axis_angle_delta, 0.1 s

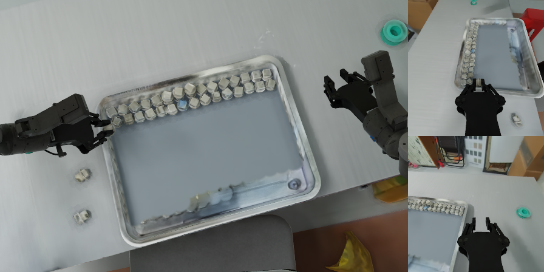R 449 -274 151, 77 27 -57, 33 -94 -1, 29. L 391 204 112, 20 -74 -65, -97 -26 0, 15. Camera 127 22 1134, 22 -2 -98, -8 -100 0

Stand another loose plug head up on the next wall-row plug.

right position: 0.0 0.0 0.0; rotation: -0.30 -0.68 0.67 0.1; gripper: 2.9
left position: 2.4 -2.8 0.2; rotation: -0.21 -0.29 -0.93 1.1; gripper: 0.0
